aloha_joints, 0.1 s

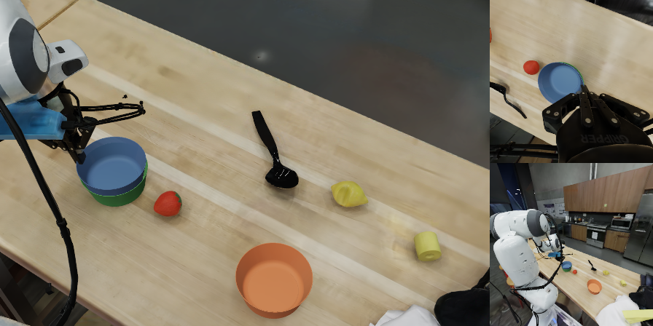R joints 4 -5 22 -145 -14 135 25, 403 156 70, 1 -22 -98, -19 96 -21, 2. Camera -100 -360 897, 57 23 -79, 38 -93 0
[0.061, -0.095, 0.391, -2.528, -0.239, 2.363, 0.434, 0.03]

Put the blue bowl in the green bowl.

[0.054, -0.084, 0.395, -2.537, -0.276, 2.400, 0.479, 0.00]
